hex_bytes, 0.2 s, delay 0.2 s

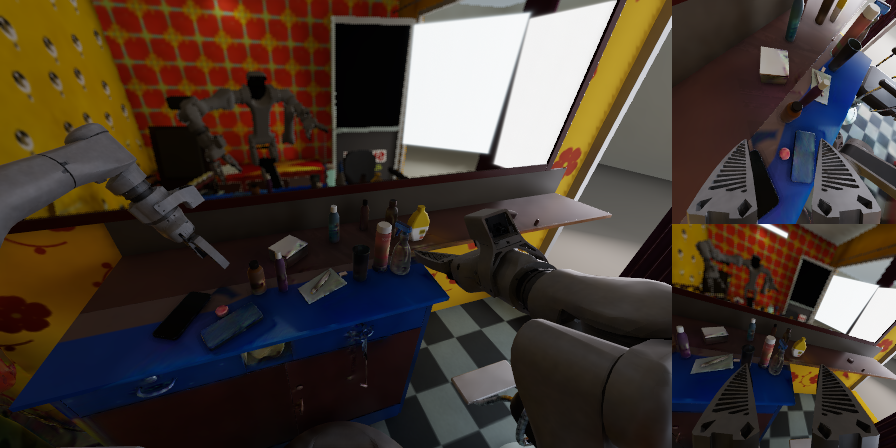R 240 313 442, -3 38 92, 94 -30 15, 119. L -353 444 560, 36 91 17, 78 -20 -59, 119. Base. Camera 614, 0 51 86, 100 0 0

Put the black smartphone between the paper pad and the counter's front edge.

80080080080080080001D7A07D97CD7A97776F8022800800800
